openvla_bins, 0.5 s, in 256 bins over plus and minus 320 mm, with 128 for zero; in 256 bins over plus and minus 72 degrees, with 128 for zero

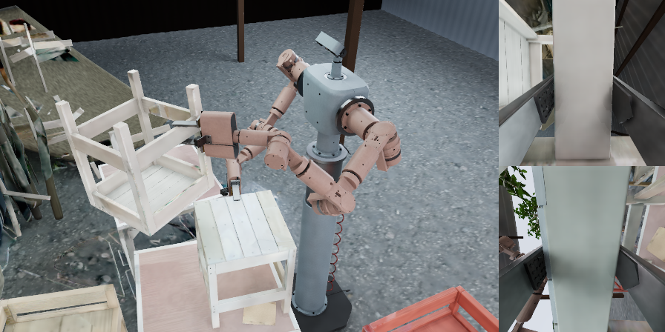R -49 153 1711, 9 58 -81, -1 81 59, 63. L -217 -104 1352, -96 -9 27, -8 -83 -56, 52. Camera 1471, 0 -83 -56

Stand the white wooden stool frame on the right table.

128 128 128 130 127 128 65 128 128 128 128 128 128 38
